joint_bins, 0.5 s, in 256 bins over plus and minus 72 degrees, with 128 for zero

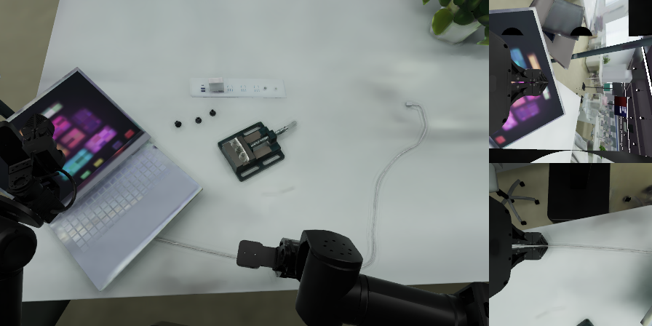R joints -78 -37 94 -119 -36 79 39, 379 -104 14, 0 1 -100, 100 5 0, 3. L joints -9 29 17 -113 51 50 47, 568 523 169, 72 55 -43, 61 -79 1, 0. Camera 277 39 852, 39 0 -92, 18 -98 8

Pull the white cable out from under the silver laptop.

126 128 127 126 127 130 129 0 128 128 128 128 128 128 128 0
